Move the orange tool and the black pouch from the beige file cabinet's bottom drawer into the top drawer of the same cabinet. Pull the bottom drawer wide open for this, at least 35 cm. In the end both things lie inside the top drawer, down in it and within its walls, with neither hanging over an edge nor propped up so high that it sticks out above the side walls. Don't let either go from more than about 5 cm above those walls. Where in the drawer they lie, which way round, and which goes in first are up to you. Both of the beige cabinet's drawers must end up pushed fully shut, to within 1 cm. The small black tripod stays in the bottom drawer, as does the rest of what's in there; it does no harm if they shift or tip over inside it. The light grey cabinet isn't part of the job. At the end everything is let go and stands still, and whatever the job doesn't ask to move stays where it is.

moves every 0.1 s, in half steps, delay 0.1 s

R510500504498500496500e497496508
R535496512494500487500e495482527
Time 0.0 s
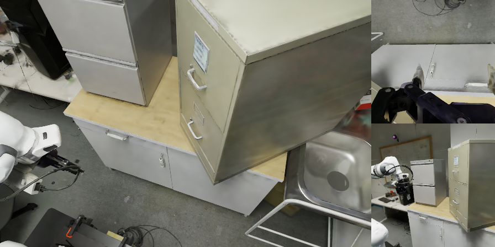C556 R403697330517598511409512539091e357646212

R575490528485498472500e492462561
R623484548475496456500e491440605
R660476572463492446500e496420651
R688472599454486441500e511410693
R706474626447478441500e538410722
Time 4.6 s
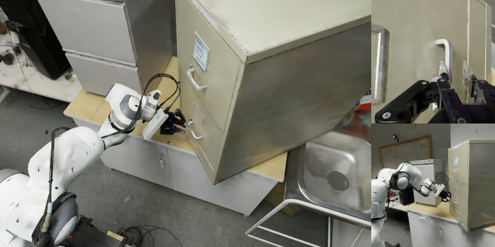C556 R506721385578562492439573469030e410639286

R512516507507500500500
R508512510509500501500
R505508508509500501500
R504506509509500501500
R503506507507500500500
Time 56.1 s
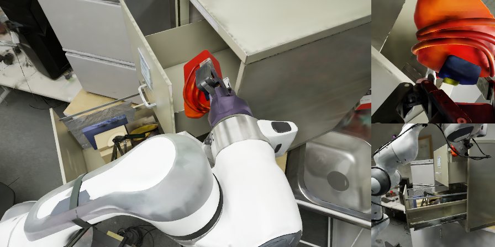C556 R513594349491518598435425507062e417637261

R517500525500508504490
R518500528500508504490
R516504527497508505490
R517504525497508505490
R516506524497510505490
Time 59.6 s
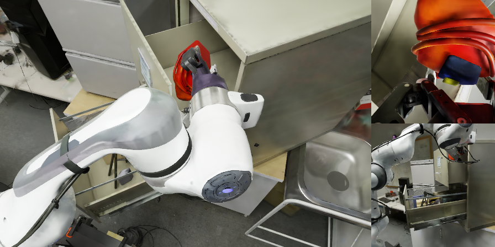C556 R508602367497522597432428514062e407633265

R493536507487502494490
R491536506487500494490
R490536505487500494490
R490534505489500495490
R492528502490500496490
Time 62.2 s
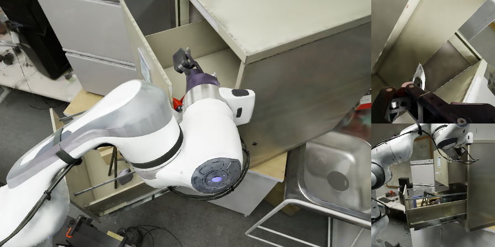C556 R506606368498528596429432519091e404632265

R502516501
R502514501
R500512500
R497508501
R496504500
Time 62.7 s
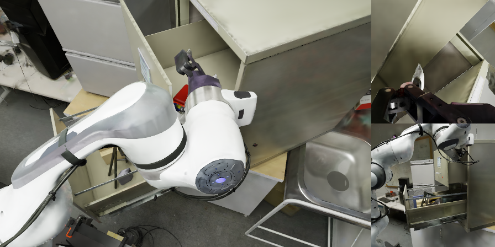C556 R507608369497529596430431518091e405632265

hold
hold
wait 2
R510486473500506504500
R518474448499510509500
R521472440498512511500
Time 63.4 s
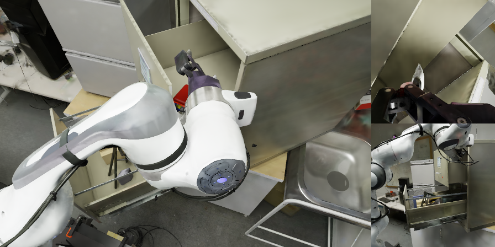C556 R507608367497529596432430519091e405632264

R523472422500514512500
R521474414499514513500
R516480425500512512500
R508486420501514513500
R504494415500518514500
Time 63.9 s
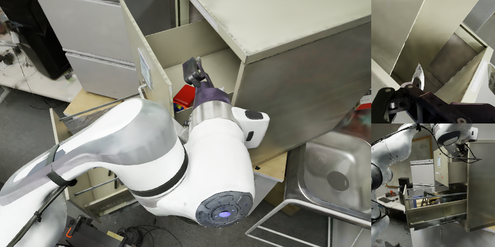C556 R512604353504530595439425526091e404632262

R498500409501520517500
R486518406500524519500
R476532407498526522500
R468540416498528522500
R457552421495530523500
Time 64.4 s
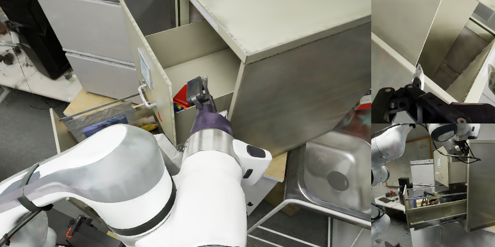C556 R512606337513534593452420536091e396630260

R450564426494534525500
R454562438493530522500
R451572443490534524500
R451580446487536525500
R462568455490532520500
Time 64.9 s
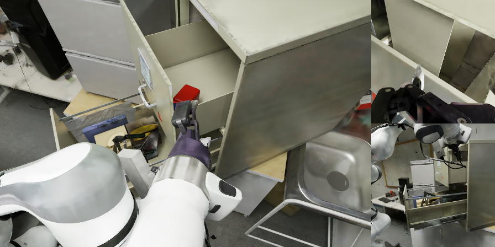C556 R505615328521542588472416547091e380628262

R457572459489534521500
R453576461489538526500
R465564469492532521500
R459568475491534522500
R453576478489536526500
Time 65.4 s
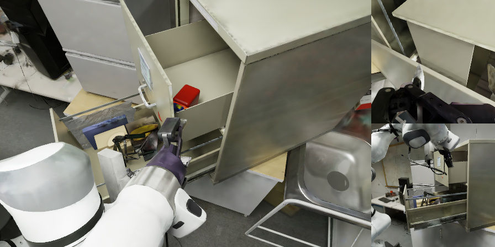C556 R496625323527552581493417555091e367629265

R465562481490530520500
R459566486489532521500
R454572490490534524500
R466560490493530519500
R460566496492530521500
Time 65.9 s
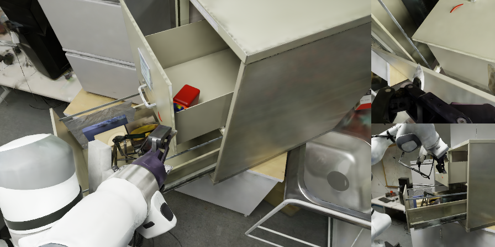C556 R488636322529562573516422560091e357632270

R456572499491534525500
R466562498492528521500
R459568505491530522500
R454572509491532525500
R461564506492528521500
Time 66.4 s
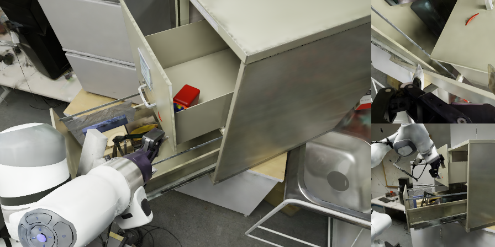C556 R480645325529570565538429559091e349636274

R457570513491528522500
R453574515491530525500
R459568512492528524500
R457574516490528524500
R458578518490530524500
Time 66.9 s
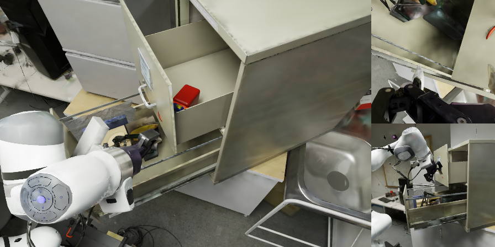C556 R472656331527577558557439555091e342640279

R461574518490528524500
R463580522490528524500
R463582522488528523500
R467582519488528523500
R471586520486528522500
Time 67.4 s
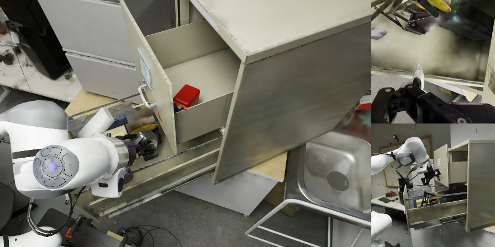C556 R464669338521584549574453549091e338644284

R474590519486528522500
R477592518486528522500
R481598516483526523500
R483600513483526523500
R487596509485524521500
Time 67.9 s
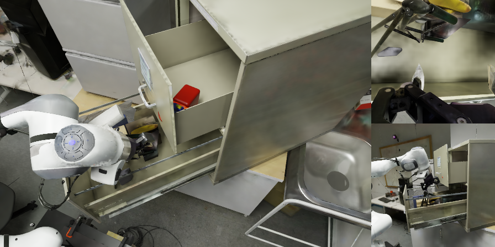C556 R458684345514591539586469541091e337647289

R494574501486520515500
R498564499487516513500
R499554497488514511500
R499550497491514511500
R502546497492512509500
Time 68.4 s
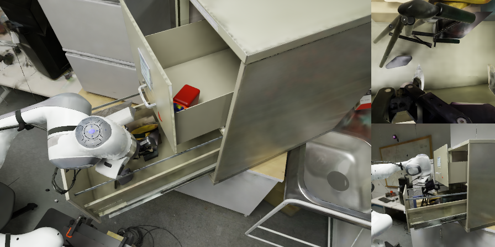C556 R456696348508595531592481534091e338648293

R502540497493510507500
R503534495493508507500
R503530495496506507500
R503528495496506507500
R505526496496506507500
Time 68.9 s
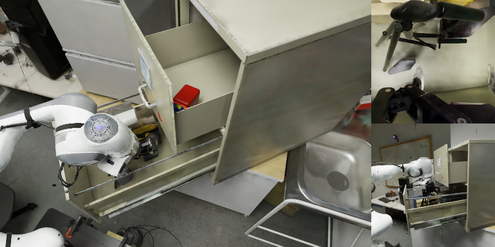C556 R455701349506596528594485531091e339649295

R505528496496506507500
R506522494497504505500
R506516494
R507510493
R507508493
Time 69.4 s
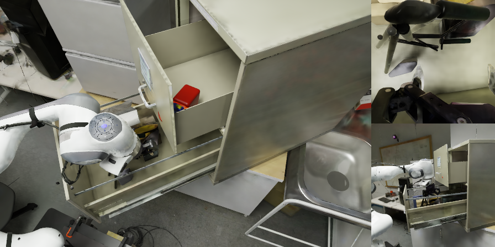C556 R455704349504597526595488530091e340649296

R507506493
R507506493
R507506493
R503506495
R501504498
hold
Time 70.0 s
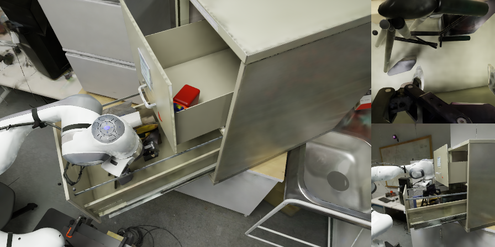C556 R456705348503597526595489529091e340649296

hold
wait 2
R493520496497504505500
R485540493493508512500
R485558490489514517500
R485568490486516519500
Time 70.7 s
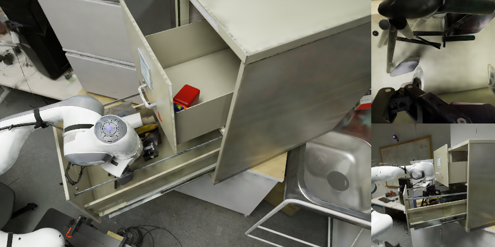C556 R454709348500597523596494527091e341649297

R489566491486518519500
R492560495486518522500
R502550501486518522500
R512540507486518522500
R531524526492516516500
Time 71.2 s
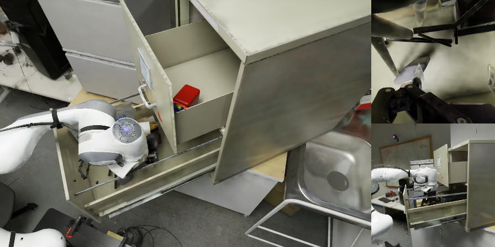C556 R452721346490598514598508517091e347649301

R547512541496514510500
R553504554503510499500
R555506563507506493500
R545510575511502486500
R532512584517500485500
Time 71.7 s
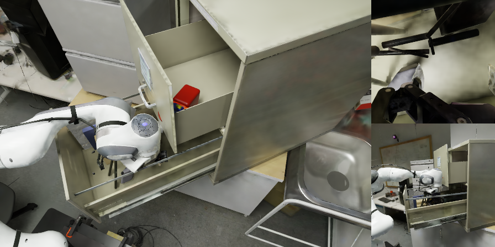C556 R460725352490599513599509513091e355647304

R520508569515500488500
R510510563517496492500
R506510558518492494500
R503508552518490494500
R499510547517486496500
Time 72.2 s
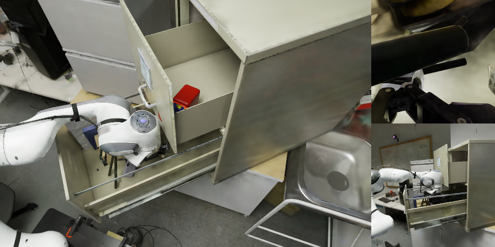C556 R461727362493598519599504516091e355647305

R498508541517484499500
R496508537517484499500
R499506532515488498500
R496506528514488500500
R495508527514486500500
